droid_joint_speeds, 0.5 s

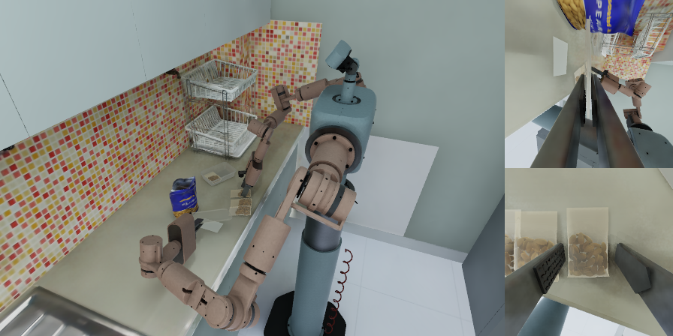R joints -26 89 5 -88 46 85 64, 404 -67 28, 32 13 -94, 37 -93 0, 65. L joints -107 -42 122 -88 -123 62 -6, 431 295 129, 11 -94 -33, 15 -31 94, 5. Camera -70 995 951, 31 -76 -56, -93 -38 0

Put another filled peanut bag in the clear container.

[-0.02, 0.00, -0.01, 0.01, -0.02, -0.02, 0.00, 0.20, 0.00, 0.00, 0.00, 0.00, 0.00, 0.00, 0.00, 1.00]
